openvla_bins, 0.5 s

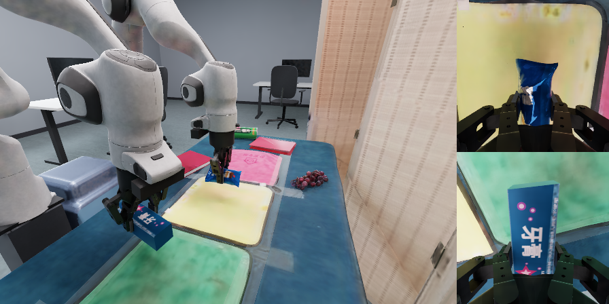R -193 145 462, -16 86 48, -60 30 -74, 46. L -19 74 667, 0 92 39, 33 -37 87, 33. Camera 425, 0 -92 -40

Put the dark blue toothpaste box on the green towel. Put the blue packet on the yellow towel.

164 174 106 128 128 129 18 126 156 133 128 128 128 100
